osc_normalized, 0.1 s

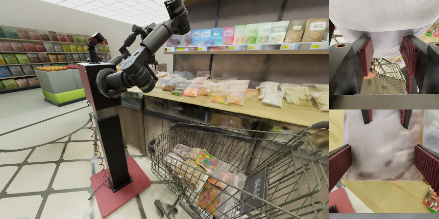R 403 48 223, 44 52 -74, 86 -49 16, 75. L 421 77 238, -6 -43 -90, 86 -48 17, 30. Camera -266 -973 360, 58 71 -40, 78 -63 0

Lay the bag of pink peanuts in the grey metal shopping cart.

[0.002, 0.001, 0.001, 0.000, 0.003, -0.004, 0.29, 0.000, 0.008, 0.003, -0.001, -0.002, -0.006, 1.00]
